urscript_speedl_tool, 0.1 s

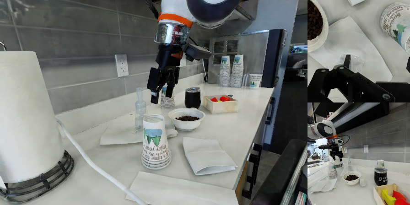R 18 136 460, -20 98 6, -53 -5 -85, 88. Camera 302, -2 30 96, 100 6 0

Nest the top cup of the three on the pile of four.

speedl(in_tool([0.001, 0.168, -0.006, -0.10, -0.09, -0.72]), a=5)
rq_move(0)
